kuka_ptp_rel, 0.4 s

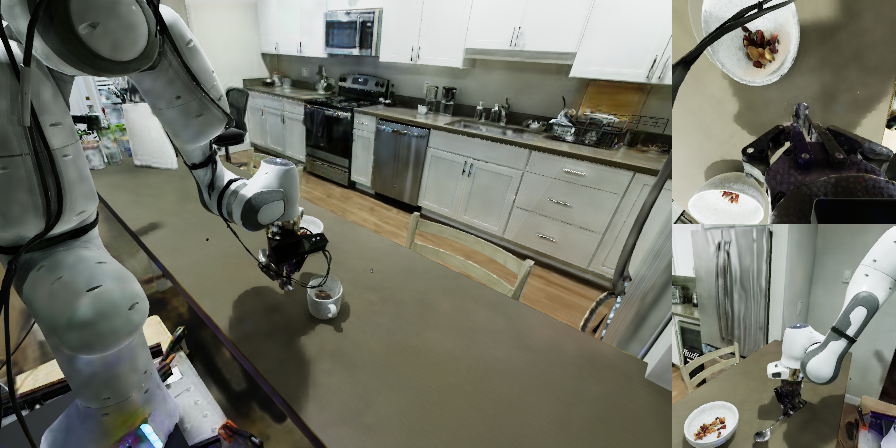R joints 8 1 4 -155 4 157 -70, 402 89 41, 1 2 -100, -98 19 -1, 17. Camera 6 -500 617, 62 62 -49, 72 -70 2

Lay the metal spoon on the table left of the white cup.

PTP_REL {A1 0.03, A2 1.72, A3 -0.04, A4 0.07, A5 -0.07, A6 1.66, A7 0.00}
GRIP(0.3)
